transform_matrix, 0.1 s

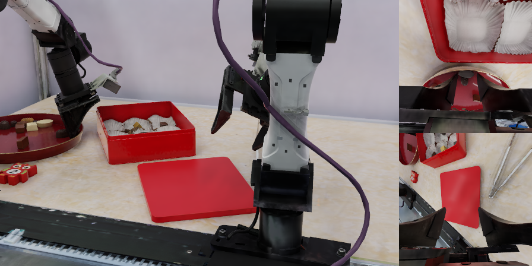R 235 -182 113, 40 62 -68, 45 -78 -44, 86. L 403 274 23, 14 -24 -96, -82 -58 2, 51. Camera -683 -397 435, 90 28 -32, 30 -95 0
right matrix: 0.800 0.447 0.400 0.235 0.127 -0.778 0.615 -0.182 0.586 -0.442 -0.679 0.113; gripper: 0.086
left matrix: 0.560 -0.816 0.144 0.403 -0.780 -0.578 -0.242 0.274 0.281 0.023 -0.959 0.023; gripper: 0.051

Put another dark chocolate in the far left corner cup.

right matrix: 0.799 0.449 0.400 0.235 0.127 -0.776 0.617 -0.182 0.588 -0.442 -0.677 0.113
left matrix: 0.555 -0.816 0.163 0.408 -0.780 -0.578 -0.242 0.273 0.291 0.007 -0.957 0.024; gripper: 0.052
